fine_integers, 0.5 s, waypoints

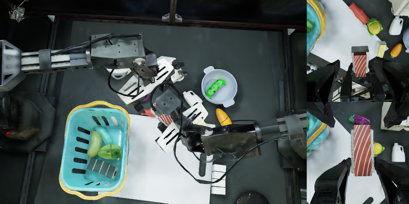R 4 -4 177, 41 41 -82, 71 -71 1, 36. L 42 40 215, -15 -14 -98, 69 -72 -1, 64. Camera -187 23 980, 29 2 -96, 7 -100 0
448,-433,17689,-25795,-10770,-8284,3592,4213,4015,21503,28353,11459,-2985,6380

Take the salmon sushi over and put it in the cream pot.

432,-210,17920,-25719,-10741,-8281,2556,2760,2691,20159,28148,11690,-3019,6380
